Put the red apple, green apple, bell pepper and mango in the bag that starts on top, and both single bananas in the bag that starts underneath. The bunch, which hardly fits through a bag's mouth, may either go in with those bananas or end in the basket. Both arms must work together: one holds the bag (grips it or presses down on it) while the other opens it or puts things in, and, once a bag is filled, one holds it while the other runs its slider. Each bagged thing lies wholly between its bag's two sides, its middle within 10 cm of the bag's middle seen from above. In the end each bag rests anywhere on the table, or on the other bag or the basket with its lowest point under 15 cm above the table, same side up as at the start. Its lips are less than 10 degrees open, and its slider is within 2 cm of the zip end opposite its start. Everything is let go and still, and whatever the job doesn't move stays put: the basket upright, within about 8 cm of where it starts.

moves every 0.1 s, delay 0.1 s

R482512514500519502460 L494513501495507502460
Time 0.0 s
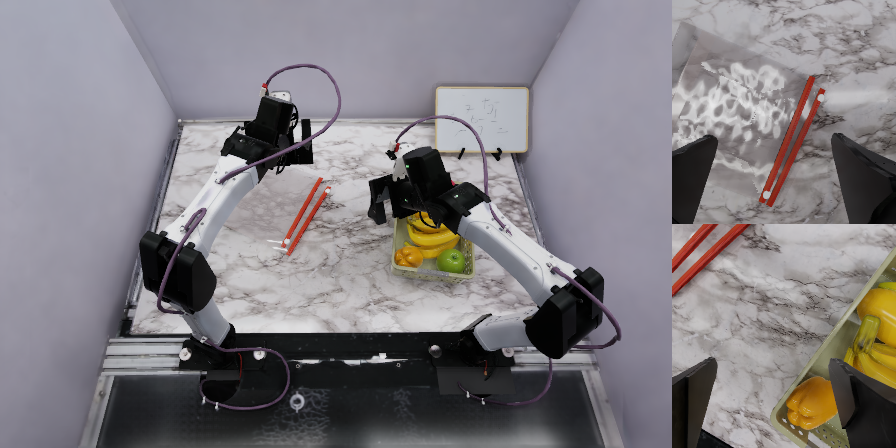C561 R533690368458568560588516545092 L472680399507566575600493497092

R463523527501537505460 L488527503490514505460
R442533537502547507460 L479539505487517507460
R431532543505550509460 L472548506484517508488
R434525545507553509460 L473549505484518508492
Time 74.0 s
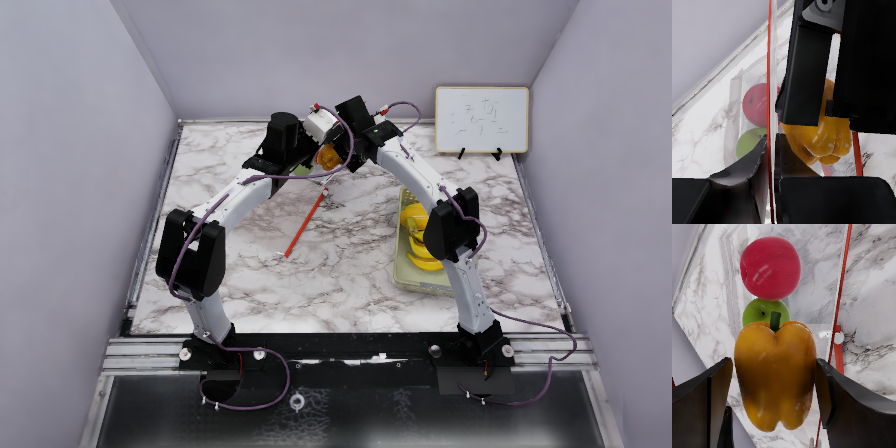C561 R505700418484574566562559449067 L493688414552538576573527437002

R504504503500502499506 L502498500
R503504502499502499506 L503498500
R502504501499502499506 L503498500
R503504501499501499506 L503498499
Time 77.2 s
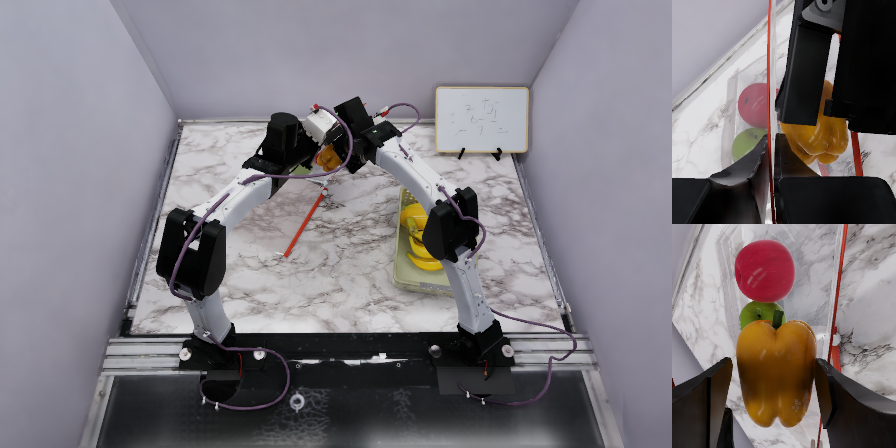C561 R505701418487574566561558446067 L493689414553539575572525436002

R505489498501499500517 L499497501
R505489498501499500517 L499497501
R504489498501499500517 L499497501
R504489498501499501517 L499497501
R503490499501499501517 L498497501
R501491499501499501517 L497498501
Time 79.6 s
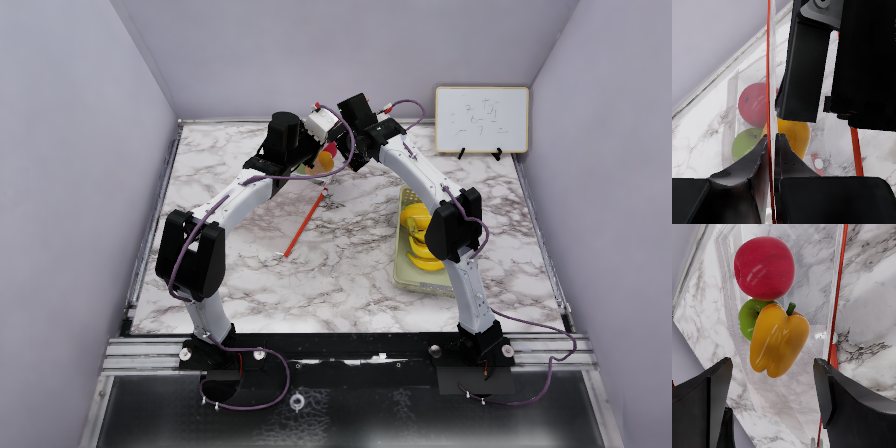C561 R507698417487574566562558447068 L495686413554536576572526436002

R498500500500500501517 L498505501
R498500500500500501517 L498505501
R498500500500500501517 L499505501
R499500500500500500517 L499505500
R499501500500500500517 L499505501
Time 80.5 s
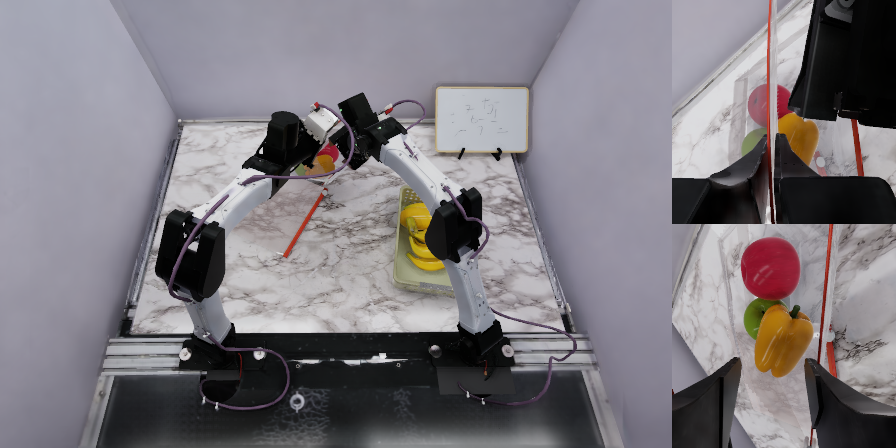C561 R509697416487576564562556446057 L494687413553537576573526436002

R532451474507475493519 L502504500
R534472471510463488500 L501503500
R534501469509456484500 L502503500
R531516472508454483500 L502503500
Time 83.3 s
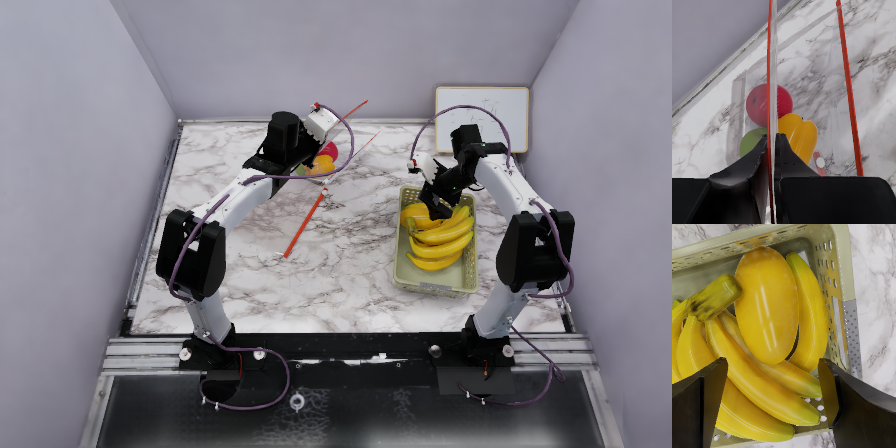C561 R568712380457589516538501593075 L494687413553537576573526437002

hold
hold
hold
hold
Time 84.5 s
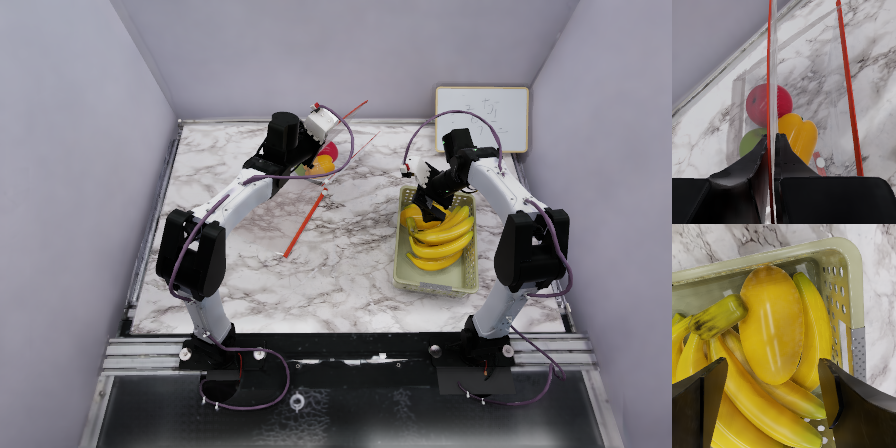C561 R563717382455588517533499594075 L494687413553537576573526437002

R492531508
R493526507499500500500
R494522505
R495521505498500499500
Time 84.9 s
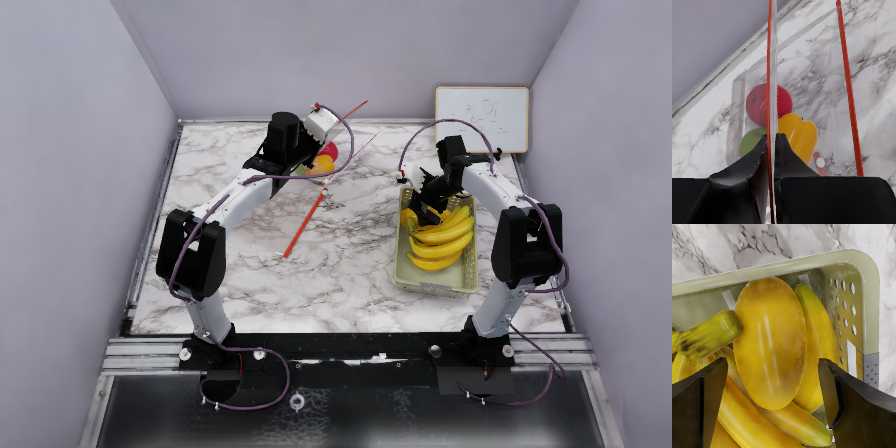C561 R562722382455588517533499595075 L494687413553537576573526437002

R495521503
R494522501497500499500
R495522500497500499500
R496519501497500499500
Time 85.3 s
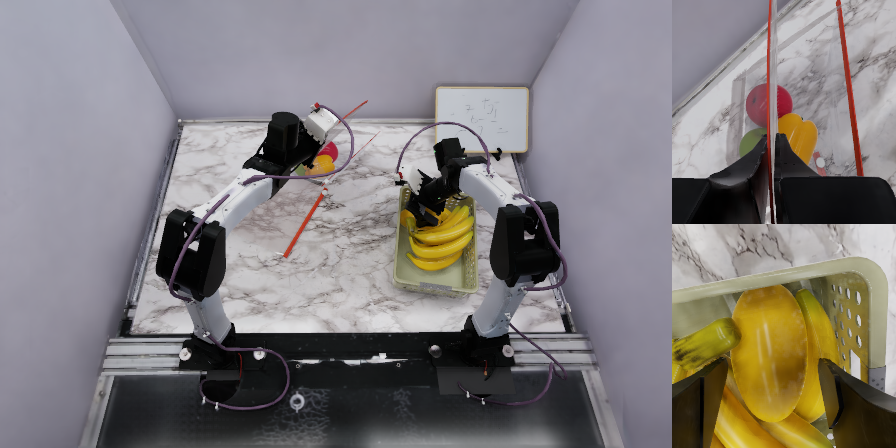C561 R561725382455588516532499595075 L494687413553537576573526437002

R497517501497500499500
R497516501497500499500
R497514502
R497514502
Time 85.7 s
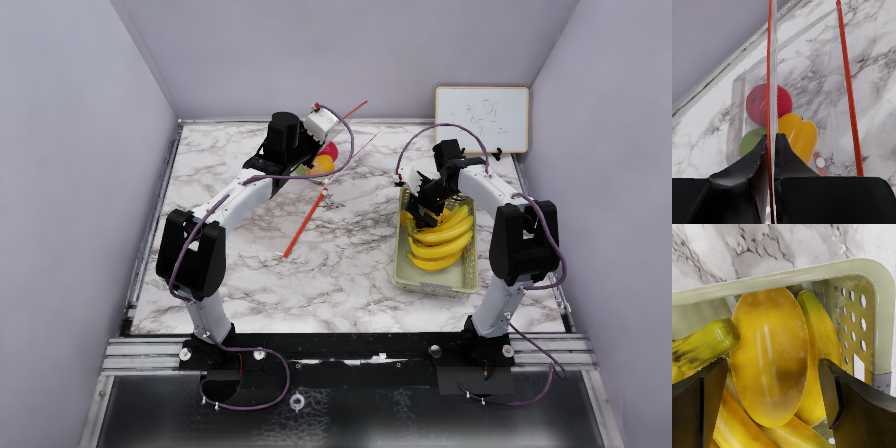C561 R561726382455588515532500595075 L494687413553537576573526437002

R497514502
R497512502
R498507502
R499503501
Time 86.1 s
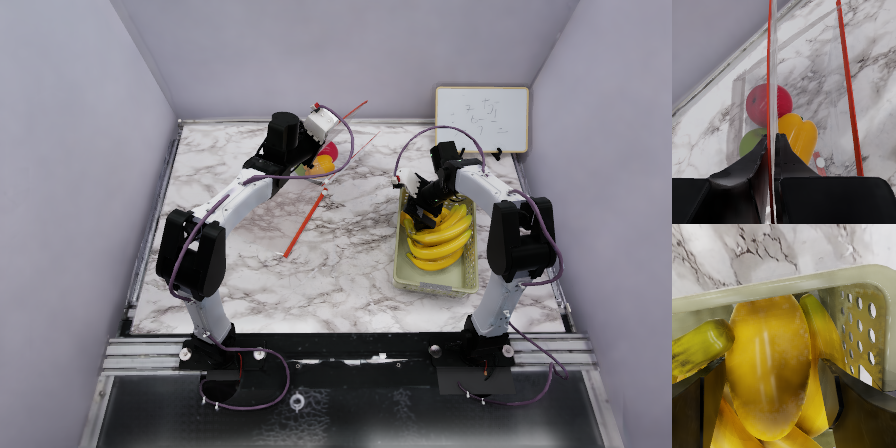C561 R560729382455588513531502595075 L494687413553537576573526437002

R500501501
R500501501
hold
hold
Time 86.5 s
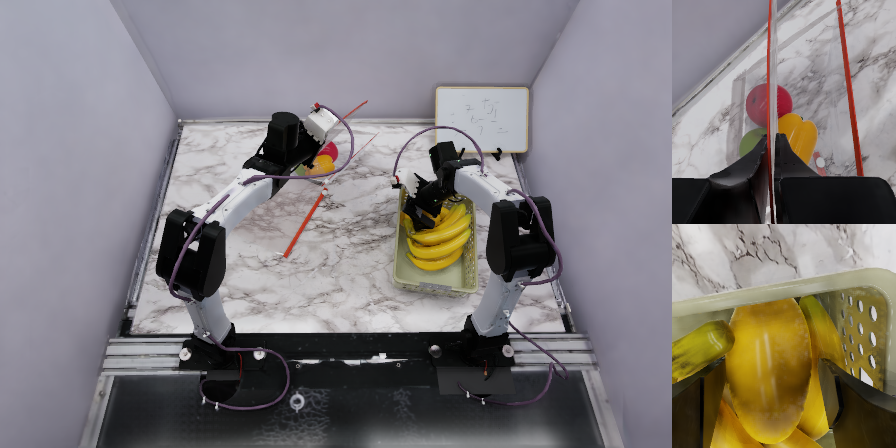C561 R560729382455588513531502595075 L494687413553537576573526437002

hold
hold
R501501500500500500472
R500501500500500500472
R500501500500500500478
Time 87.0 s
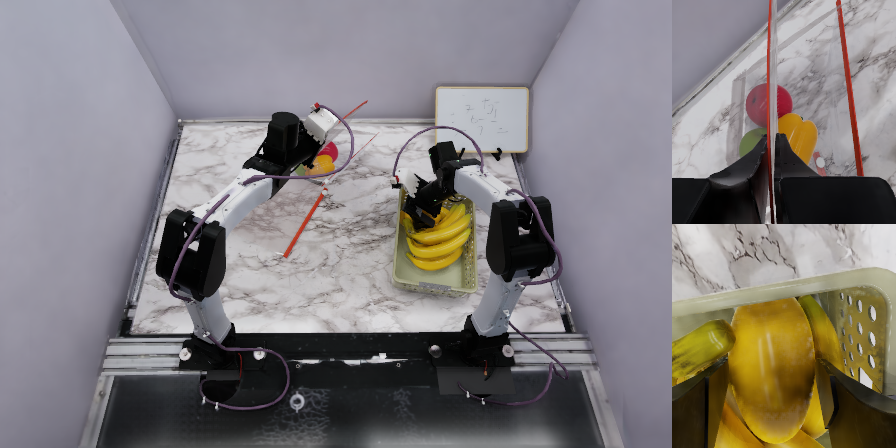C561 R560729382455588514532501595063 L494687413553537576573526437002

R501500499500500500485
R501500499500500500485
R501500499500500500486
R508479488496498499490
R516458478492496498490
R519437483495499500490
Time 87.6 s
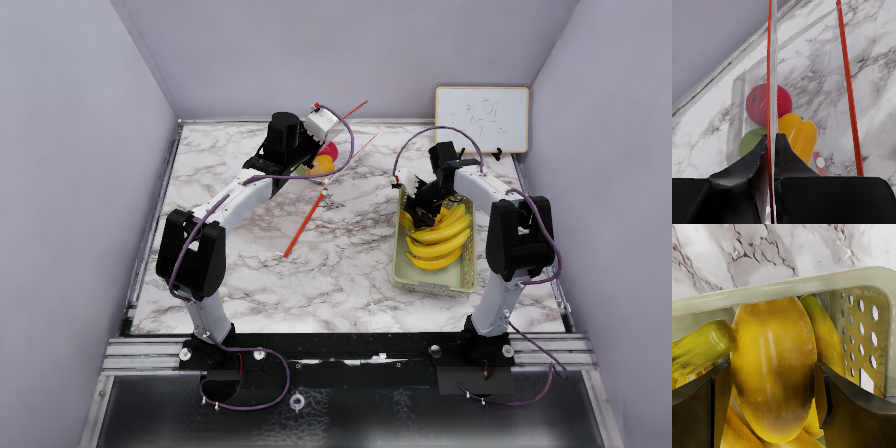C561 R561726381456589510530505595063 L494687413553537576573526437002

R520421493500502501490
R513421501502513505490
R504425505501521509490
R488440510498533514490
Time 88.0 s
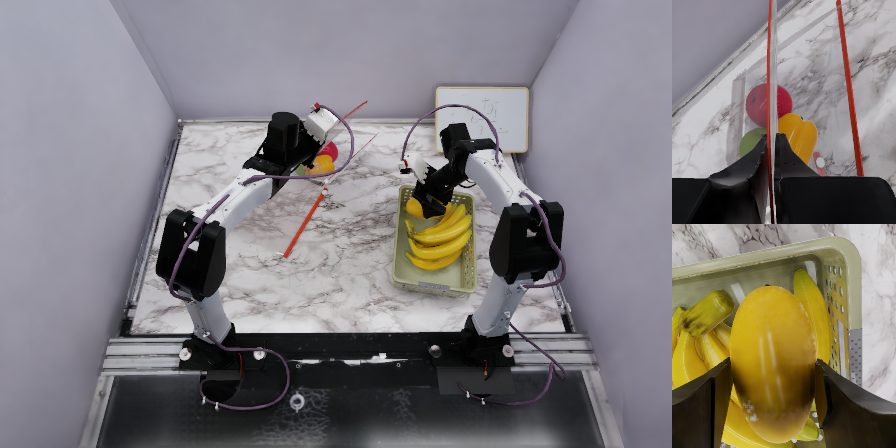C561 R563708384455588516540504592063 L494687413553537576573526437002

R477452515495542519490
R470458521495545521490
R465458528498545522490
R461456533501544522490
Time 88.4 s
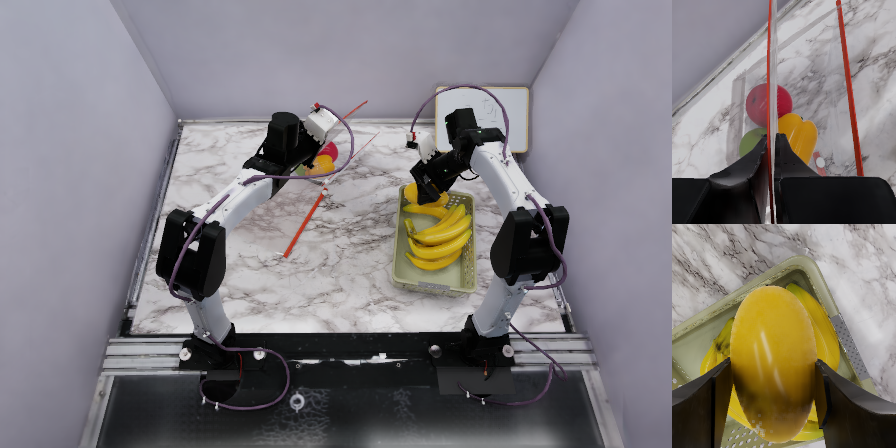C561 R558703388453584526568516571062 L494687413553537576573526437002

R461457535502544522490
R465457536502544520490
R468456538503545519490
R470456539503546518490
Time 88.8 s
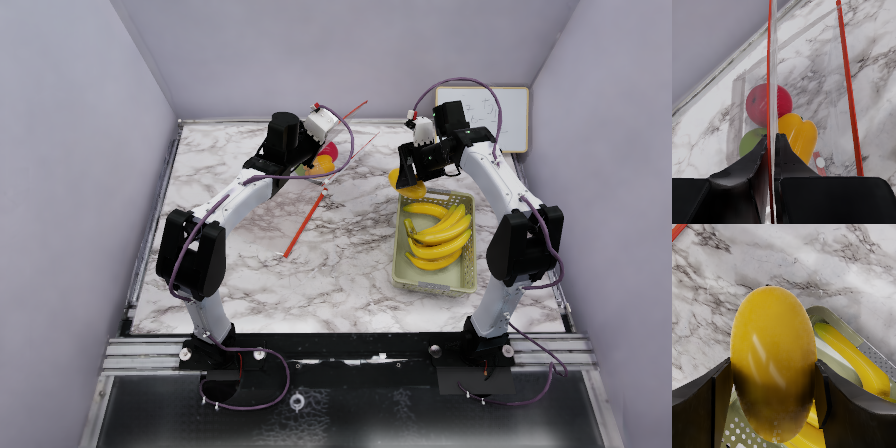C561 R545697395453577543587533535062 L494687413553537576573526437002

R472459539503546518490
R474461539502547517490
R475463540502547517490
R475463541502548517490
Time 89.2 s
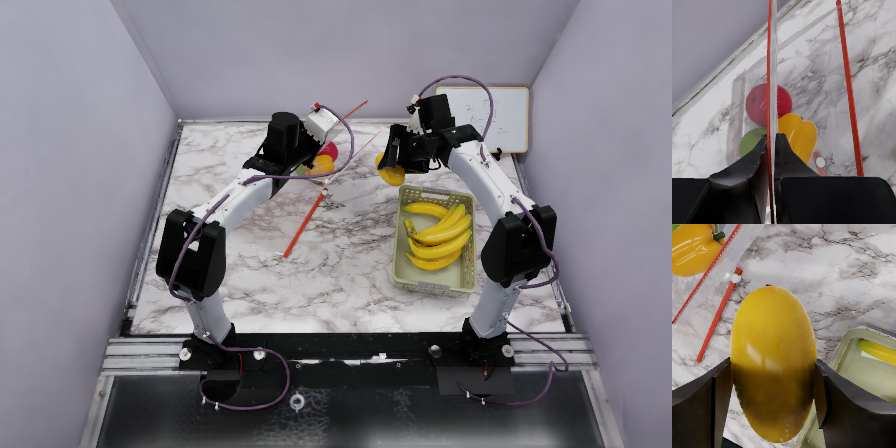C561 R536692402462574555590544503062 L494687413553537576573526436002

R476462541503548517490
R477462539503548517490
R480464536502548517490
R477464532502542515490
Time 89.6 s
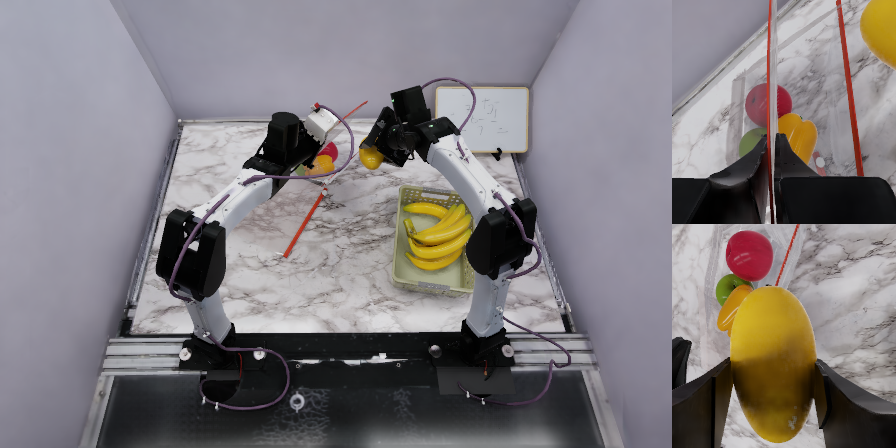C561 R525686411475570567577556469062 L494687413553537576573526436002

R474465529502536514490
R486472520503526509490
R500480509502518504490
R514487502501512500490
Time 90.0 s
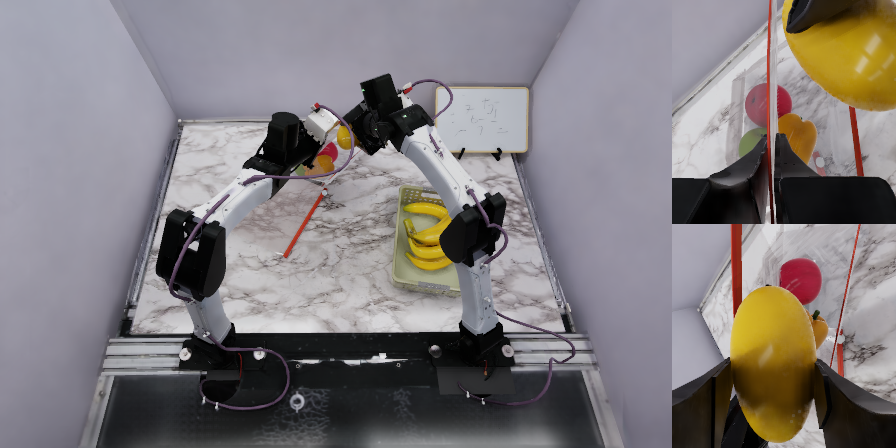C561 R515682417485569571560564451062 L494687413553537576573526436002

R517484504502509499490
R515482506504506500490
R514481506505505500490
R511484505504504500490
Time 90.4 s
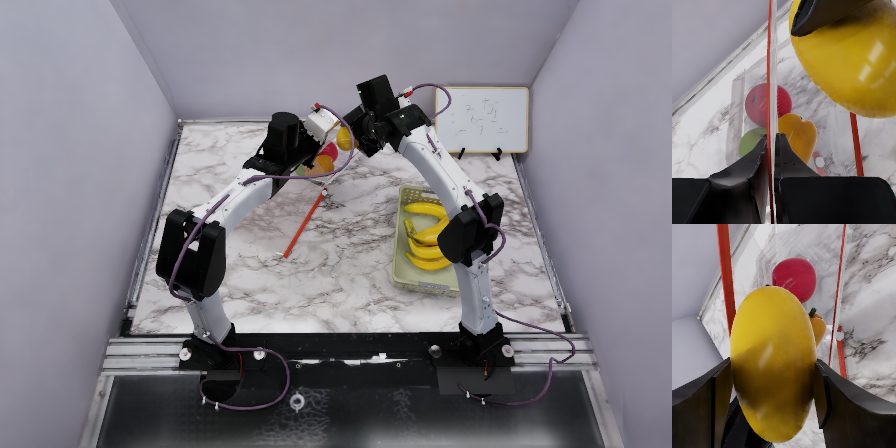C561 R516681417487569571558563449062 L494687413553537576573526436002

R510486504504503500490
R508486503503502500490
R506489501
R502490499
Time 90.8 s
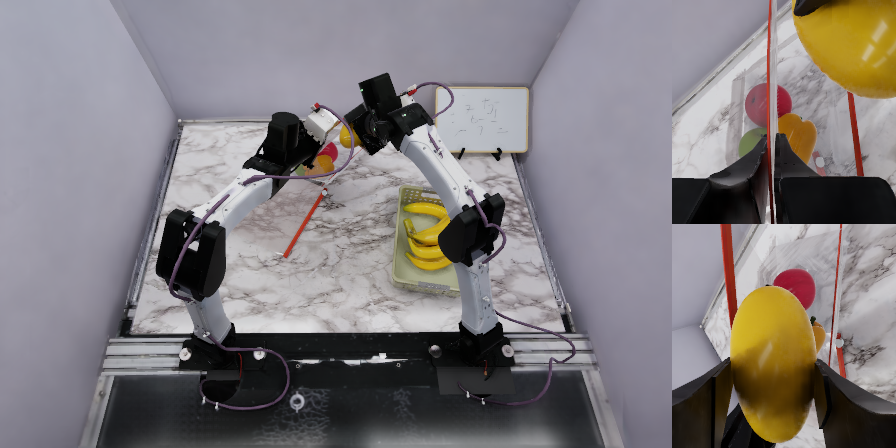C561 R518680418490568573557564448062 L494687413553537576573526436002

R500493498
R499495497
R499495497
R499495498
R499496498
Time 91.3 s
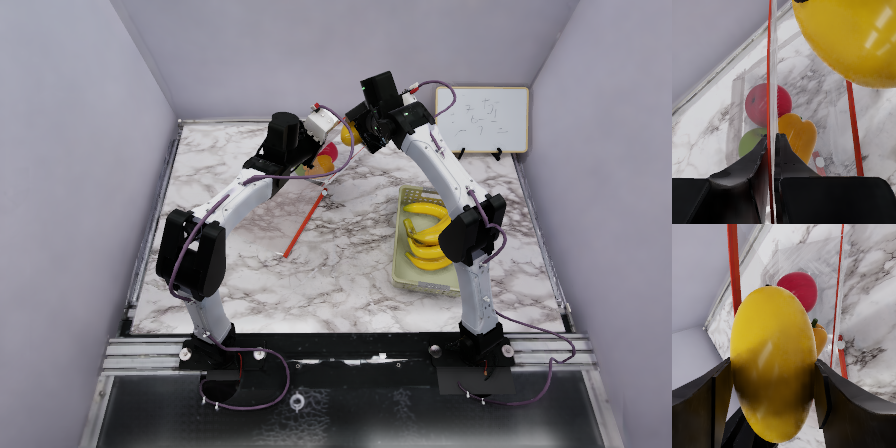C561 R519679418490567573557564449062 L494687413553537576573526436002

R499498498
hold
hold
R499502499
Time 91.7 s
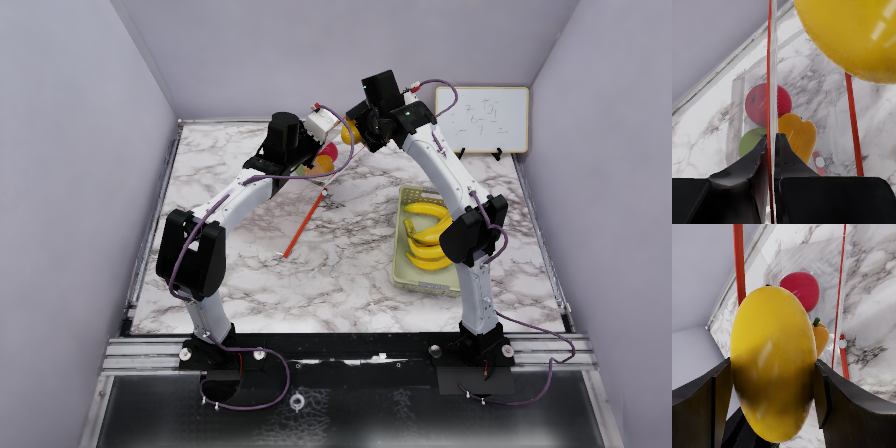C561 R519677418490567574557565449062 L494687413553537576573526436002

R498503500
R499502500
R499502500
R498502500
R498502500
R499502500
R490516501494492504490
R481530501489484509490
R483543508486483509490
R489559518484486506490
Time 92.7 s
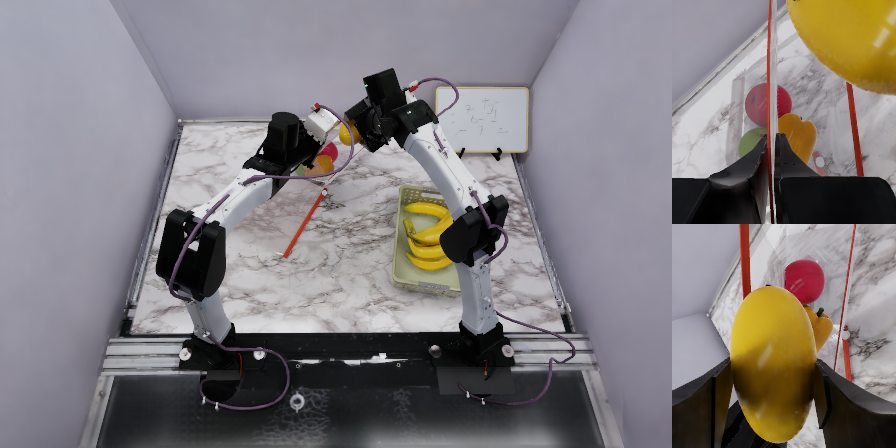C561 R516678417479568570557566452062 L494687413553537576573526436002

R489564520487491503490
R486559516490494501490
R485548508493496501490
R485537508496497501490
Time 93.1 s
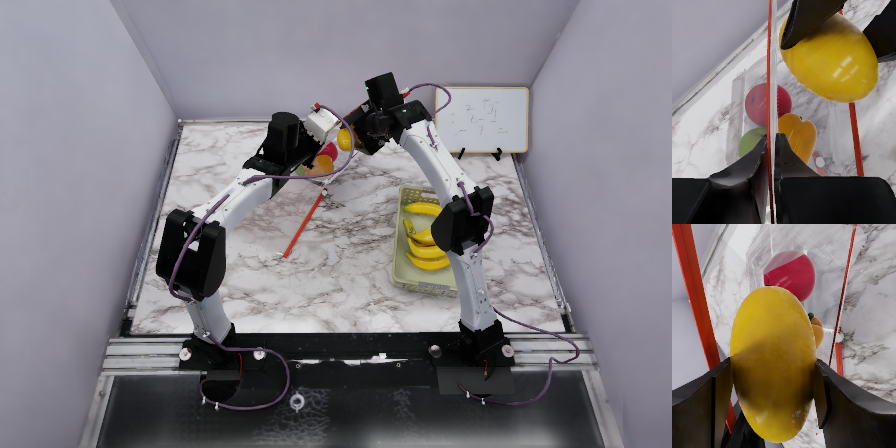C561 R514693423474575561559562449062 L494687413553538576573526437002

R488527508
R490524507
R491521505499499500514
R492517505499499500510
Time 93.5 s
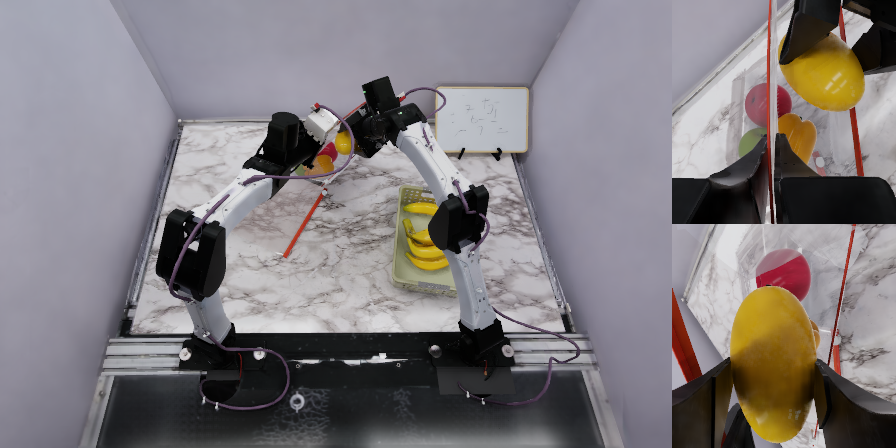C561 R513695424473575560559562449068 L494687413553537576573526437002

R492517505499499500508
R493517504
R493513503
R495505501
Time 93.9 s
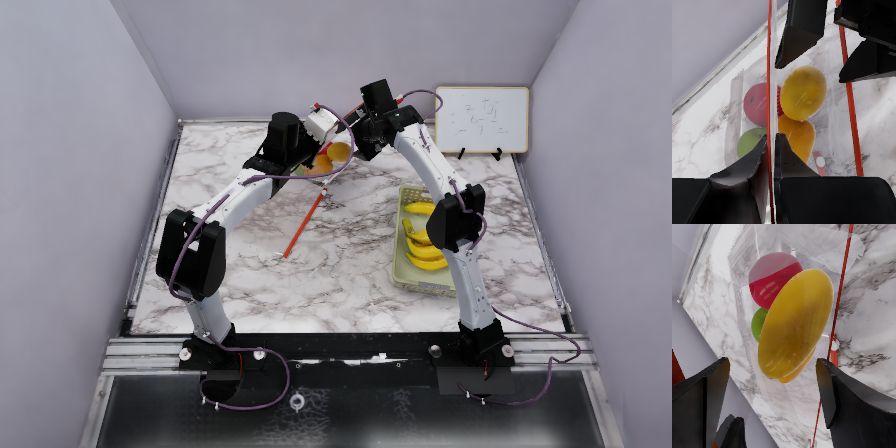C561 R513699425473576559560561448071 L493688413552539576573526437002

R496500500 L502497501
R497500500 L502496501
R498500500 L502496501
R498500500 L502497501
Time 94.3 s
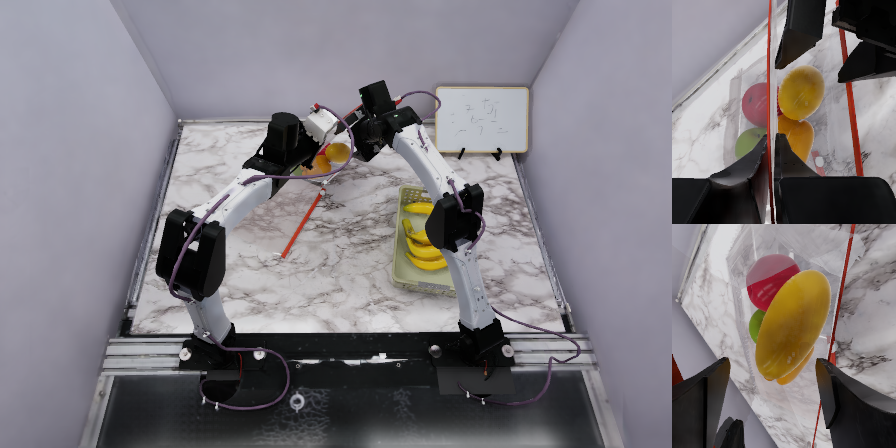C561 R512699425473576559560562449071 L493688413552539576573526437002

L502497501
L502497501
L503497500
L503497500
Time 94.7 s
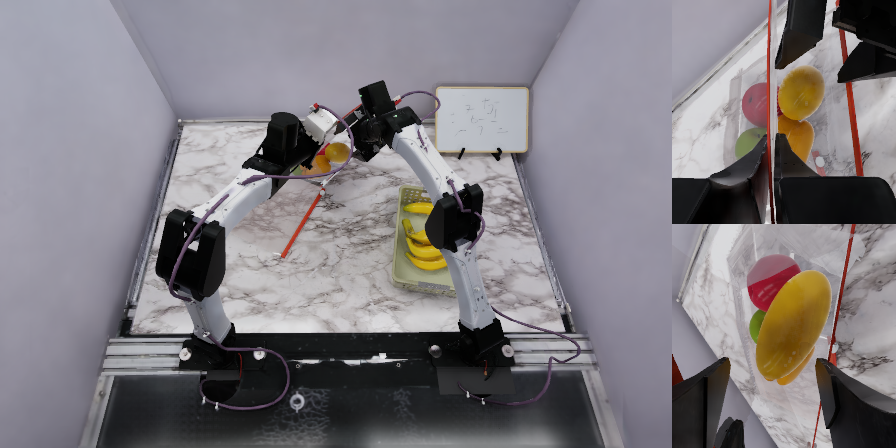C561 R512699425472576559560562449071 L492688414552539576573526437002

L502497501
L502497501
L502497501
L503497500
L503497500
R495496498501500502460 L503497500
R489493497503500504460 L502497500
R486492495503500505460 L501497501
R489492493502500505467 L499498502
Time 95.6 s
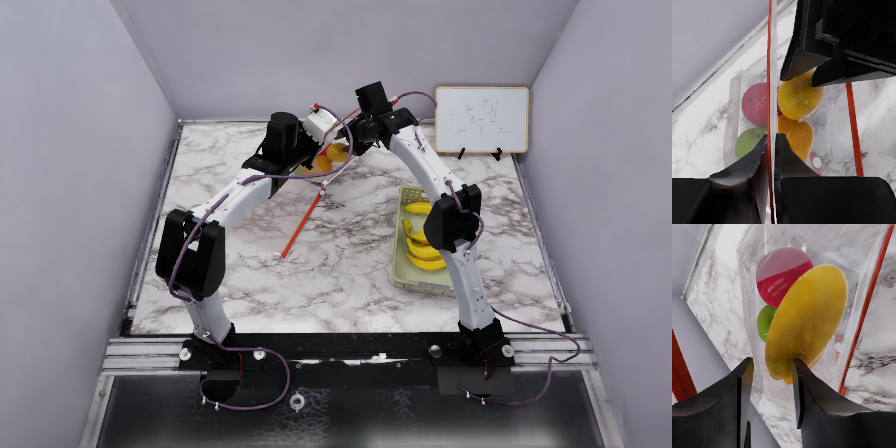C561 R507701424470574560559564450029 L493688413554538575572525435002

R493484492503501505472 L498498503
R494476492504501506487 L498498503
R494471490505500506500 L498498503
R493470489505499506500 L498498502
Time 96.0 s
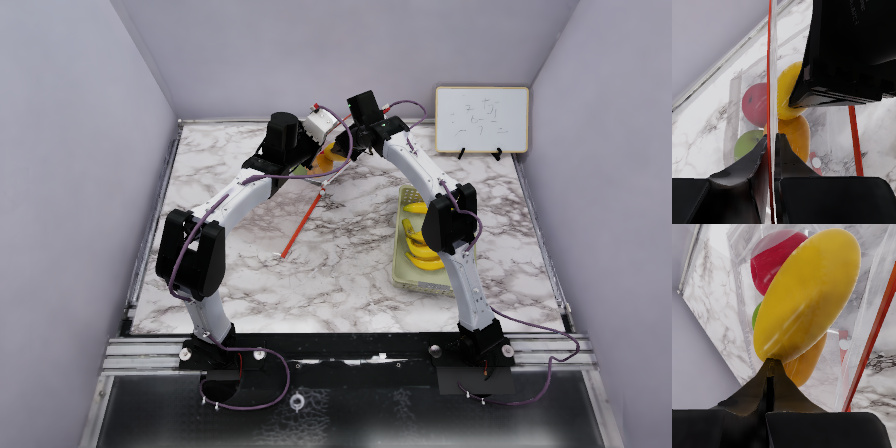C561 R503703422468574559557565450000 L494688413554538575572525435002

R494476494505500505500 L498498502
R496483501504501504500 L498499502
R498489505504501503500 L498499502
R499496507503501502500 L498500501
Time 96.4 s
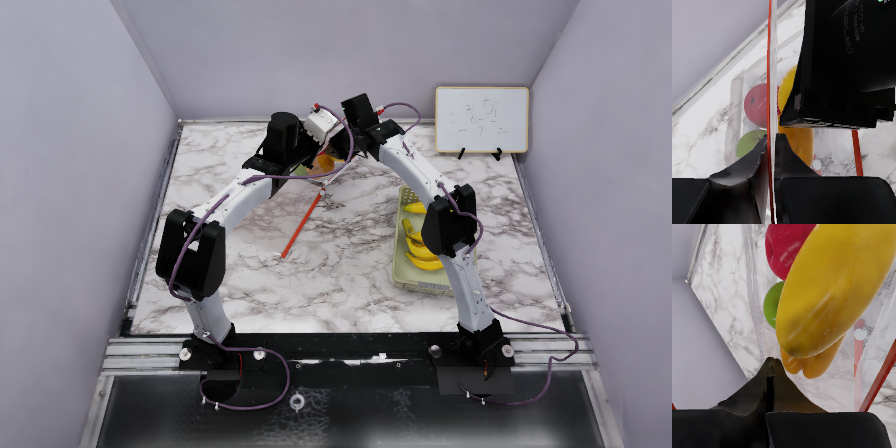C561 R498701421465571561556568453000 L494687413554537576572526436002

R506502508502501500500 L498500501
R512507507500502497500
R517512506499502496500
R521516506498502495500
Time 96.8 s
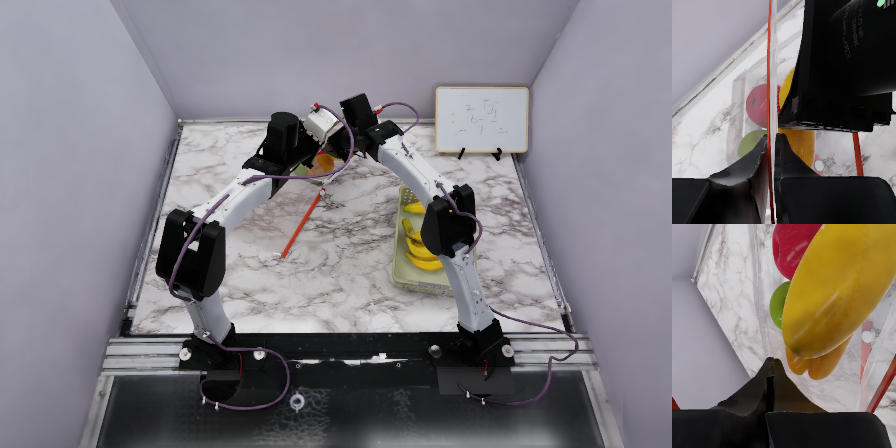C561 R498702422464570561555569453000 L493687414553537576573526437002

R525517508498502494500
R526520508498502493500
R528520509498502493500
R528519509498503493500
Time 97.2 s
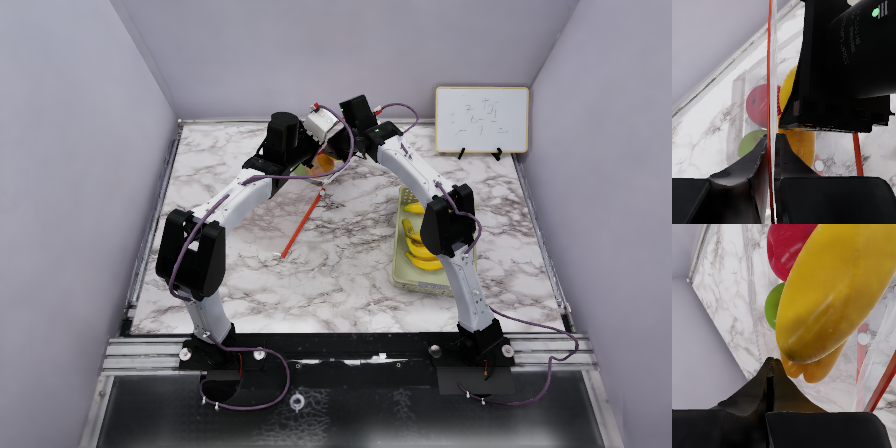C561 R499704422465571561557568454000 L493687414553537576573526437002

R528518509498503494500
R528519510498503494500
R530521510497504494500
R531522511497504493500
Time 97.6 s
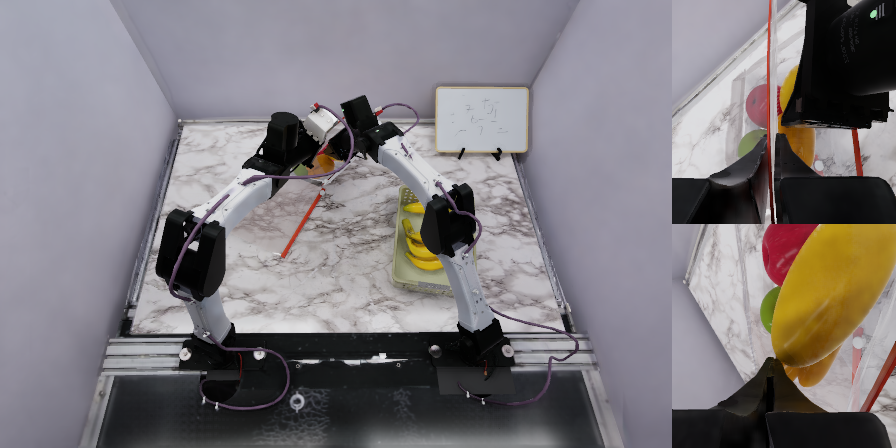C561 R499704422465571561557568454000 L493687414553537576573526437002

R532523511496504493500
R532523510496504493500
R532522510496505493500
R533521510496505493500
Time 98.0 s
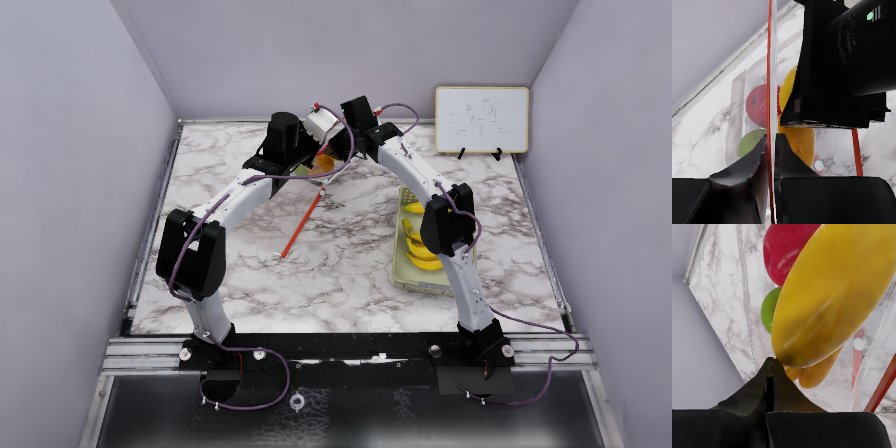C561 R499704422464571561557568454000 L494687414553537576573526437002

R533521510496505493500
R533521510496505493500
R532520510497505493500
R529520508497505493500
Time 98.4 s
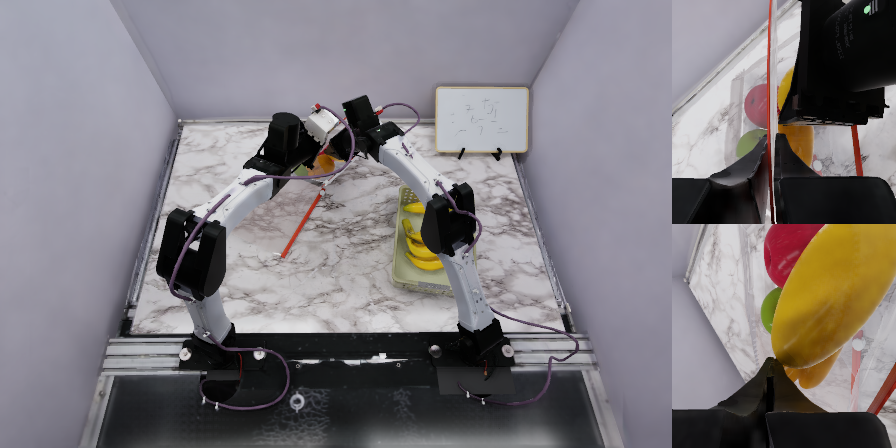C561 R500704423463570561557569455000 L495688413554538575572526436002

R527520506497505492500 L497497500
R527521505496506492500 L497497500
R527520505496506492500 L497497500
R527520505496506492500 L497497500
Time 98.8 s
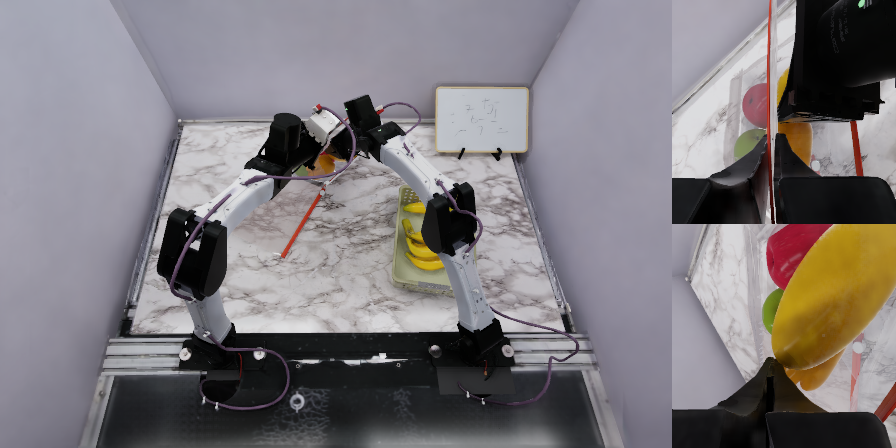C561 R500704424463570561557569456000 L495688413554538575572526436002

R527520505496506492500 L497497500
R527520505496506492500 L497497500
R527520505496507492500 L497497500
R527520505496507492500 L497497500
R527520505496507492500 L497497500
R527520505496507492500 L498497500
R500500500500500500500 L498498500
L498498500
L499498500
R502501501
R503502501
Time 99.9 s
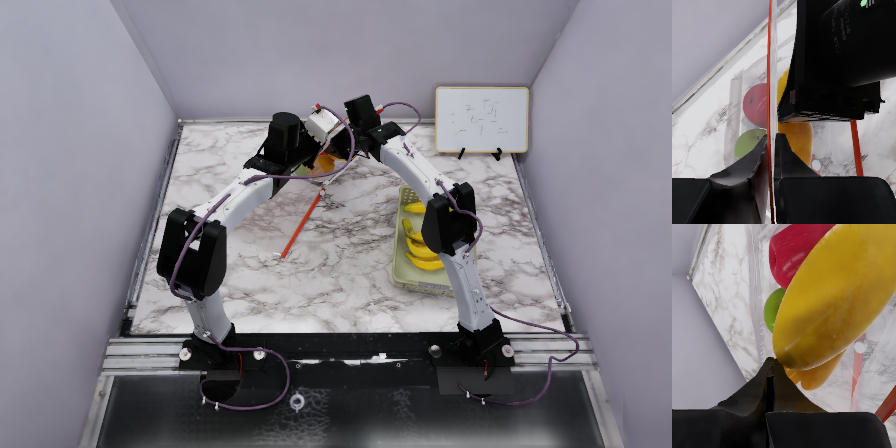C561 R499704424462569561557570456000 L494688413554538575572525435002

R503501501
R503502501
R503501501
R502501501
R502501501
R503501500
R503501500
R503501500
R505501501
R508502502500501500500
R513501502502504498500
R518500501504506495500
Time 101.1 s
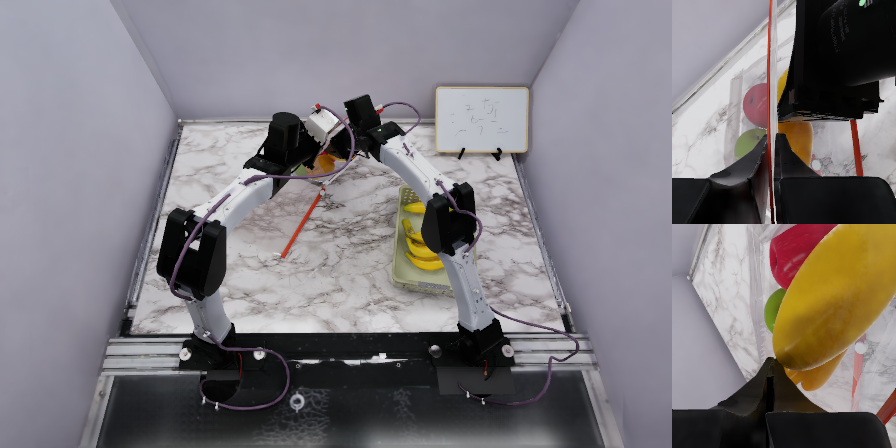C561 R499704424461569561557570457000 L494688413554538575572525435002

R521499497504508494500
R524499494503509492500
R528501493501509489500
R530504493499509488500
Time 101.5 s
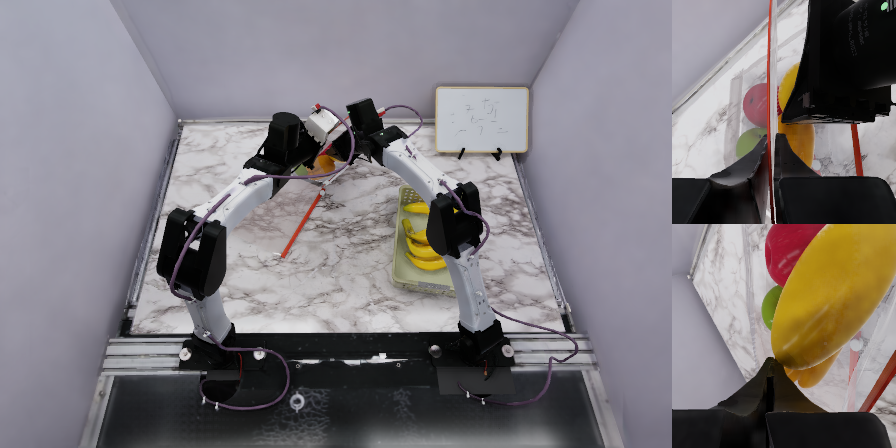C561 R501704421463569562557570457000 L494688413554538575572525435002

R531505493499508487500
R531506492498507487500
R532506491498507487500
R532506492498507488500
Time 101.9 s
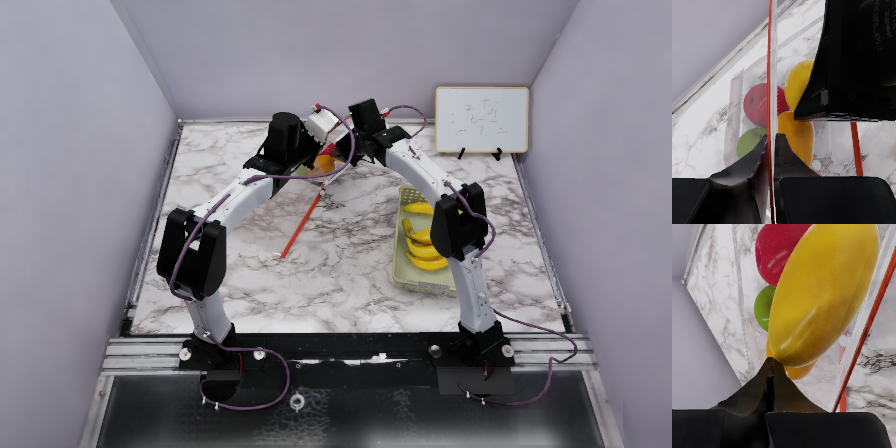C561 R504704419466571562559567455000 L494688413554538575572526436002

R532500494499507489500
R531494497501507490500
R530488498502507492500
R529483499503507493500
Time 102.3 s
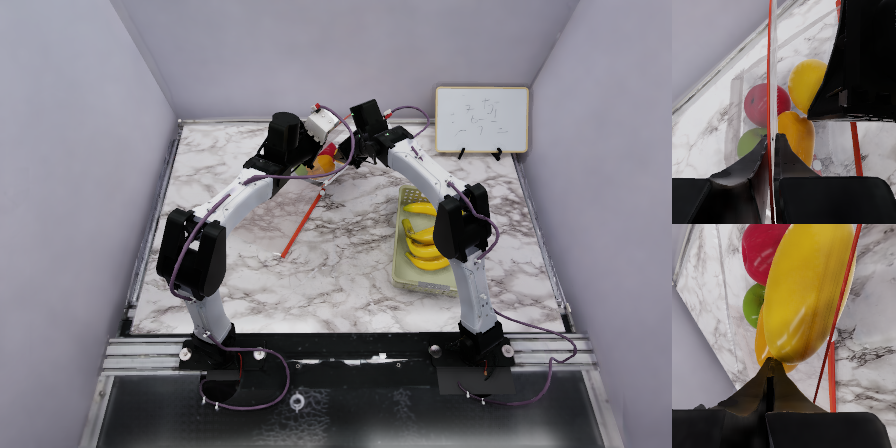C561 R507704418470573561561564454000 L494688413553538576572526436001

R525484499503507494500
R509479497504503499500 L502503500
R494477490504499501500 L503503501
R489478487503497502500 L503502502
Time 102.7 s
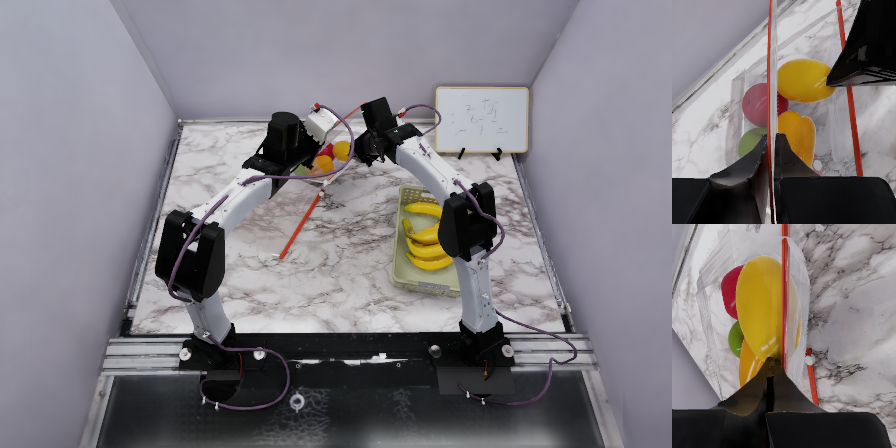C561 R517705421481575563561560448000 L493687413553539576573526436002

R488477487503496503500 L503502502
R488477487503496503500 L503502502
R487478488503496503500 L502502502
R487480490503496503500 L502502502
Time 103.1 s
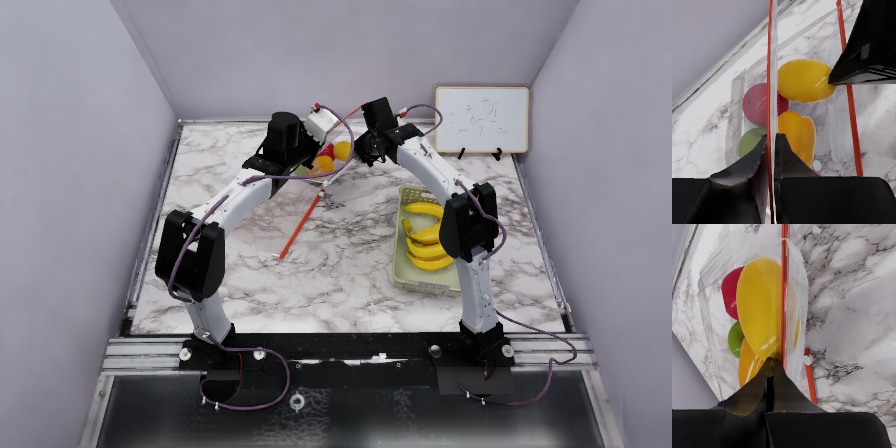C561 R518704419482575564562559448000 L494687413553538575573525436002

R486484494503497504500 L502502502
R486489497502497504500 L502503501
R489495499501498503500 L502504501
R493497502501499503500 L502505500
